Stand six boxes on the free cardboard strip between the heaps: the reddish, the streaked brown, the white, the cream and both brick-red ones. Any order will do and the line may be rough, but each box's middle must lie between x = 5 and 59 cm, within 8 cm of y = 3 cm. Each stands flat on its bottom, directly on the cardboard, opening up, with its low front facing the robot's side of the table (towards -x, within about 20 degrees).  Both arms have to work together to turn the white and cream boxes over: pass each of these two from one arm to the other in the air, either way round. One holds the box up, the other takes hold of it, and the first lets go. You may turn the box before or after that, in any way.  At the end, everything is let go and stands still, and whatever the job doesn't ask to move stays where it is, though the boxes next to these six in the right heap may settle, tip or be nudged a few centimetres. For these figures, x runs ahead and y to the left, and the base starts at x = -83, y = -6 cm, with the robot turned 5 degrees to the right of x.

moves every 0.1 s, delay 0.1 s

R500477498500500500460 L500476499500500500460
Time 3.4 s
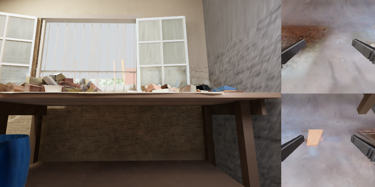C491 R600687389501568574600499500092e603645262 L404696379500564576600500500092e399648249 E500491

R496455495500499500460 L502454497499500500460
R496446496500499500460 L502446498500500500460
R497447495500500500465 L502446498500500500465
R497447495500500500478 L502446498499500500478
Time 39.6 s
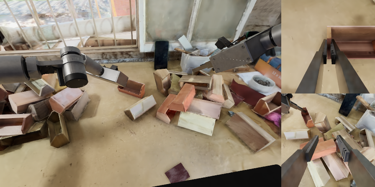C543 R548563347459572556580500560036e647518288 L475603379529577557589499455006e393535297 E491543

L500483500
L500478500
L500485500
L501496500
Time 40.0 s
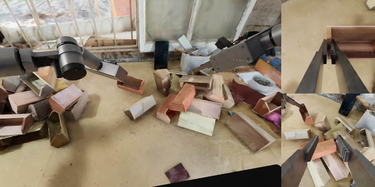C543 R548563347459572556580500560036e647518288 L475596379529577557589500455006e394533296 E491543

hold
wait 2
L497500500500498501494e501499500
L490502500499493501494e502498500
L481505501498487501494e503497500
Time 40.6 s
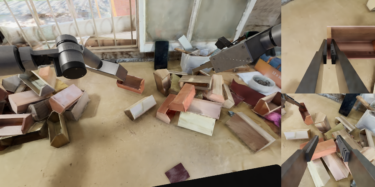C543 R548563347459572556580500560036e647518288 L473597379526578557591499459006e394532296 E491543

L474505501498482501494e504497500
L469503502499478501494e504497500
L467501502500477501494e505496500
L467499502502478501494e505496500
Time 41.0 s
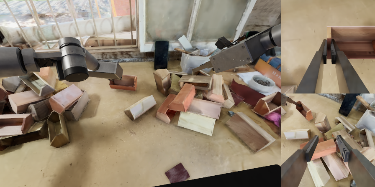C543 R548563347459572556580500560036e647518288 L461599380507579561599499490006e396531296 E491543

L471496501503480500494e504497500
L478495501503484500494e503497500
L486496501502490500494e503498500
L495498500501497500494e501499500
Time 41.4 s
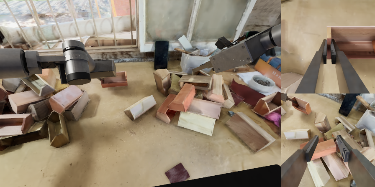C543 R548563347459572556580500560036e647518288 L451597380492577563599499513006e397530296 E491543

hold
hold
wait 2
L499507507
L499515513
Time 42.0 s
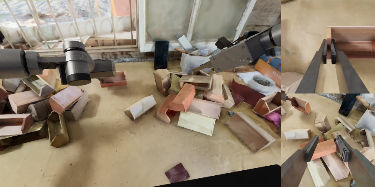C543 R548563347459572556580500560036e647518288 L451598381492577564599499514006e397531296 E491543

L499514508
L500510501
L500504500500500500520
L500500500500500500520
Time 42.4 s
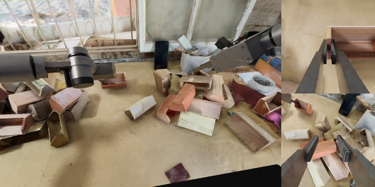C543 R548563347459572556580500560036e647518288 L451602383492577564599499513012e398534297 E491543

L500500500500500500513
hold
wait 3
L501494495
L501489491
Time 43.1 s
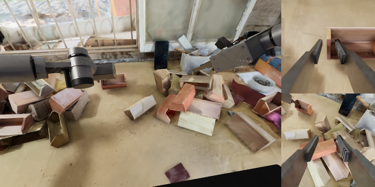C543 R548563347459572556580500560036e647518288 L451603383492577564599500513025e398532297 E491543

L502479483
L504469476
L493470482500500500508
L481475489500500500508
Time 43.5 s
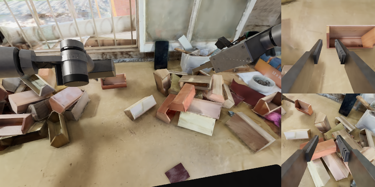C543 R548563347459572556580500560036e647518288 L451592375492577564599499513029e394527294 E491543

L476477492
L477478491
L486487495
L496496499
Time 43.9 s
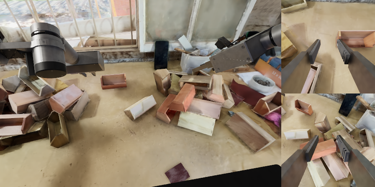C543 R547563347458572556580500560036e647518288 L441584372491576564599499514033e387523291 E491543

hold
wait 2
L502501499500501501500e501499500
L510504495498505501500e501500501
L520508490495511501500e501501501
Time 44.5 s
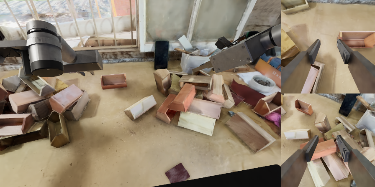C543 R548563347459572556580500560036e647518288 L443585371492577563599501511033e387523291 E491543

L528510485493516501500e502501501
L536512480492520500500e503501502
L541512476491522500500e504502502
L544511473492524499500e505503503
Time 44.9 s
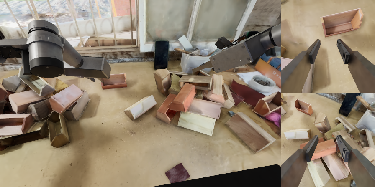C543 R547563347459572556580500560036e647518288 L458590363508584553598502481033e388523291 E491543

L547509470493526498500e504503502
L547506469494526497500e504502502
L545503468495525496500e504502502
L541500469497524496500e504503502
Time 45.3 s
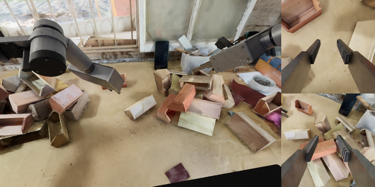C543 R548563347459572556580500560036e647518288 L477593349530588538584496445033e390525292 E491543

L536498472498521496500e504502502
L530497477499517496500e503502502
L522497482499512496500e502501501
L512498489499507498500e501500501
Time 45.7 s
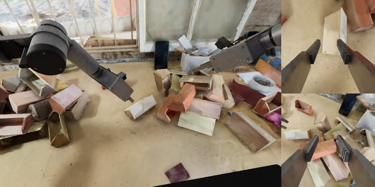C543 R548563347459572556580500560036e647518288 L490592339543586527566490426033e391525293 E491543

L504498496e501500500
hold
hold
hold
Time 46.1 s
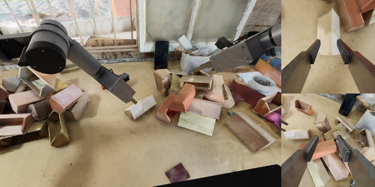C543 R548563347459572556580500560036e647518288 L491592338544586526564490424033e391526293 E491543

hold
L501503501500500500540
L502506502500500500540
L506514505500500500540
L510520507500500500535
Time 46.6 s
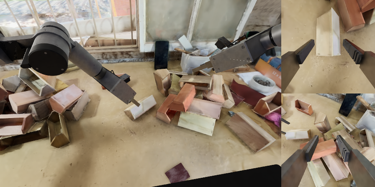C543 R547563347459572556580500560036e647518288 L492595339545586526564490424069e393527294 E491543

L512524507500500500521
L513525507500499500508
L507515504
L506513504
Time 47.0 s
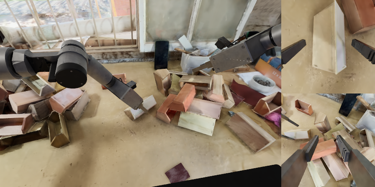C543 R548563347459572556580500560036e647518288 L497604341544586525564489424091e397532296 E491543

L508515505
L507513503
L503505501500500500460
L500500500500500500460
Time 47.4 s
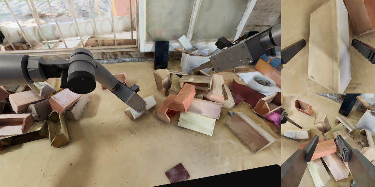C543 R548563347459572556580500560036e647518288 L499608343544586526565490424080e400534297 E491543

L500499500500500500460
L500500500500500500460
L500500500500500500460
L500499500500500500460
